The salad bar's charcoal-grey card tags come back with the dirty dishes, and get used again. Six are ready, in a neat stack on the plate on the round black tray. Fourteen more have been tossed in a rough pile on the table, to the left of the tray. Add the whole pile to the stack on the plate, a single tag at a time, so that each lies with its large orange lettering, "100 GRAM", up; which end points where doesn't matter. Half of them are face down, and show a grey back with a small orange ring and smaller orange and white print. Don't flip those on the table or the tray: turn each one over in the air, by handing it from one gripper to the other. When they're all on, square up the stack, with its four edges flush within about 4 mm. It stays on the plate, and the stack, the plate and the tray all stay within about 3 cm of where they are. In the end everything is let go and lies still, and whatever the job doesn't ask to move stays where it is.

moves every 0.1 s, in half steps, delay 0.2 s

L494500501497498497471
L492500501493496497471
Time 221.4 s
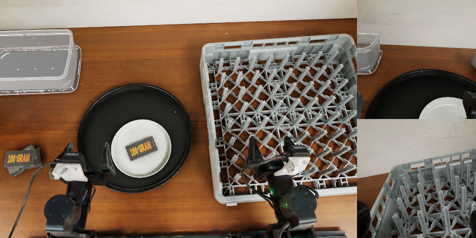C568 R549683312489509599597523508093 L435684308504510599600491497093

L477500502483488492486
L468496505477482487500
L450480508471474479500
L438474509467466474500
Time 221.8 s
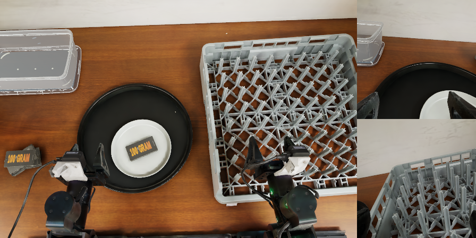C568 R549683312489509599597523508093 L433688308500521598599489502064

L430476513461460469500
L429480515462458464500
L424482518463454463500
L422486520466452462500
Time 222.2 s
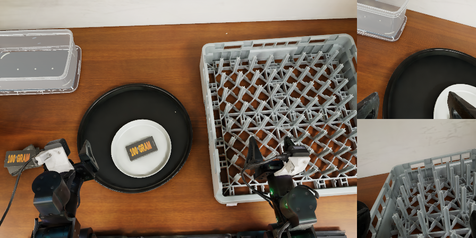C568 R549683312489509599597523508093 L421689309485547587594479527064

L421490518468450464500
L418496519469448465500
L413500515470446463500
L410504512472444465500
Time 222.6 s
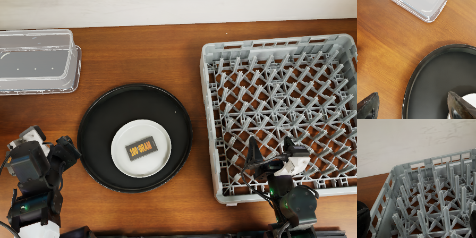C568 R549683312489509599597523508093 L409692310477572565577473557064

L410510510474444466500
L410518507474444466500
L408524503474442469500
L407530497474442469500
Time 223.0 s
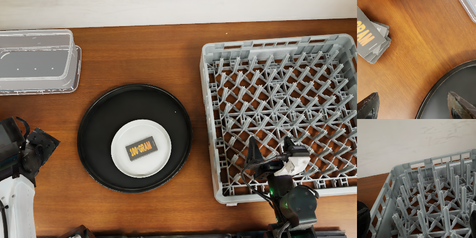C568 R549683312489509599597523508093 L395698309478590539550476583064

L409536491474442469500
L410542487473442470500
L422540486477450474500
L433538484481456479500
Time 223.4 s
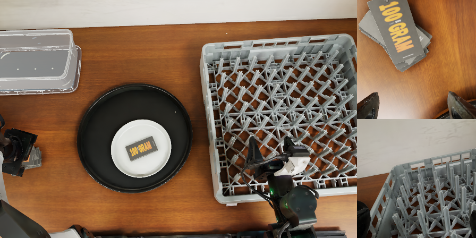C568 R549683312489509599597523508093 L382706305489598514518488598064

L449530490486466486500
L462526493489474488500
L474520497493484492500
L482516501495490496500
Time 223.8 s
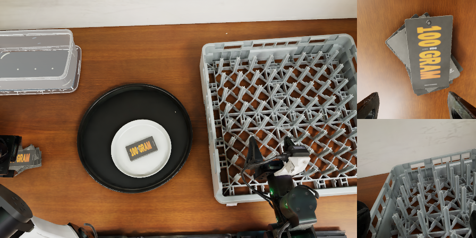C568 R549683312489509599597523508093 L374713302499600502498498600064

L486508504497494497500
L488504506
L488500506
L488498506
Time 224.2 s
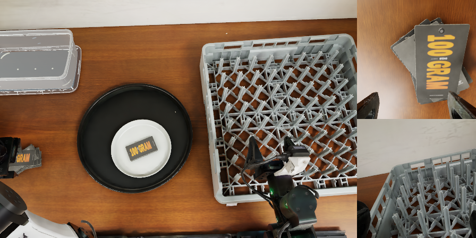C568 R549683312489509599597523508093 L373715301501600499495501600064

L488498506
L488500506
L489500504
L494500501
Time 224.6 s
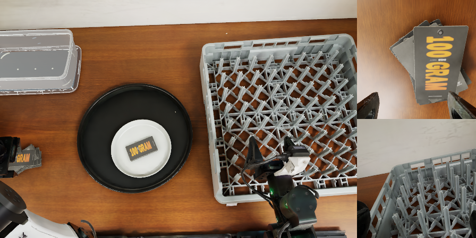C568 R549683312489509599597523508093 L373715302501600499495501600064

hold
hold
hold
L495502503502500501494
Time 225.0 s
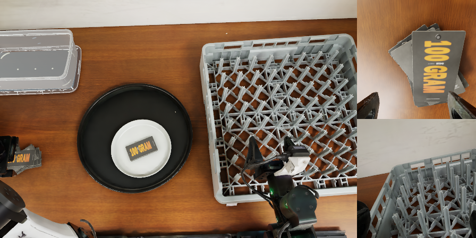C568 R549683312489509599597523508093 L372715302501600499494501600064

L489502507502500501494
L479506516502500504500
L469510526503500505500
L462520531505500507500
L457526534504500508500
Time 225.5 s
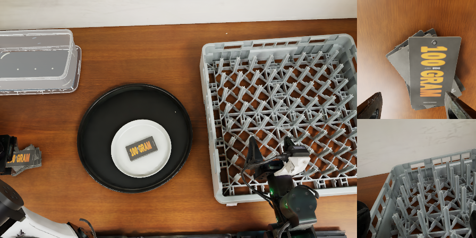C568 R549683312489509599597523508093 L370716304501600499493501600059

L472530519500502503500
L487532507496502499500
L496524499
L496516502497502500500
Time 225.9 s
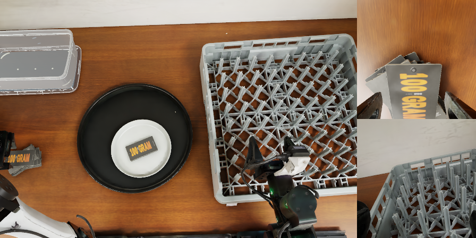C568 R549683312489509599597523508093 L365721307501600500493500600059

L496508502
L496506502
L496504502
L496504502
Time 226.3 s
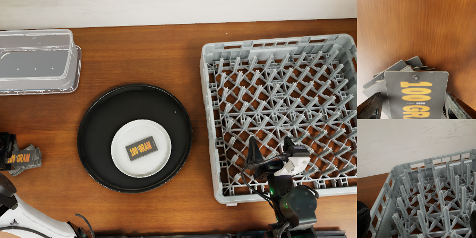C568 R549683312489509599597523508093 L366723307502600498493502600059

L496504502
L497504503
L499504502
L500504500
hold
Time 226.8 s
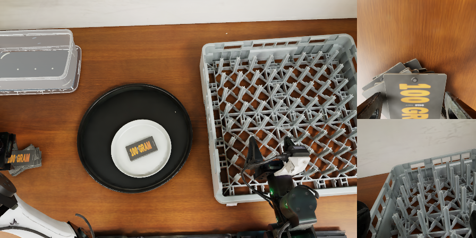C568 R549683312489509599597523508093 L365723307500600499493501600059

hold
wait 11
L503502500498500499486
L503502500498500499486
L503502503501500498493
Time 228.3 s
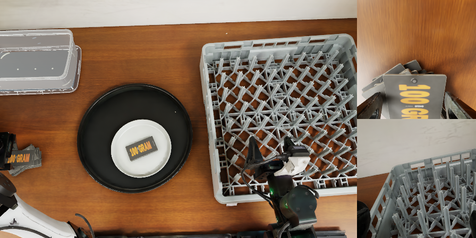C568 R549683312489509599597523508093 L364723307500600498494502600052

L503502503
L503502503
L503502503
L503502503501500498506
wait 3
L502490501503498500508
L502480501506500502500
L508454506511504509500
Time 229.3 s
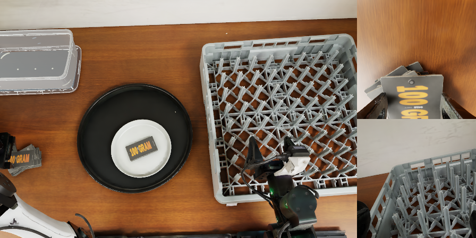C568 R549683312489509599597523508093 L364723307499600497494503600049

L512426510514508514500
L549416537516540515500
L582414564513572516500
L619432576507600511500
